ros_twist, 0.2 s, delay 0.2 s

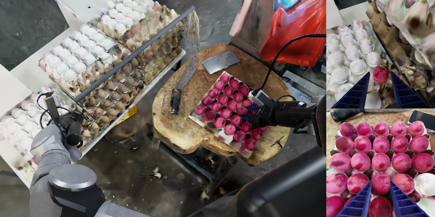R 294 -193 163, 60 31 -73, 47 -88 0, 39. L 586 441 188, 73 -4 -68, -5 -100 0, 45. Camera 128 256 984, 36 -18 -91, -44 -90 0

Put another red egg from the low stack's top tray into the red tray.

right_twist: {linear: {x: -0.010, y: -0.001, z: 0.012}, angular: {x: -0.01, y: 0.09, z: 0.00}}
right_gripper: {position: 0.033}
left_twist: {linear: {x: 0.000, y: 0.000, z: 0.000}, angular: {x: 0.00, y: 0.00, z: 0.00}}
left_gripper: {position: 0.046}
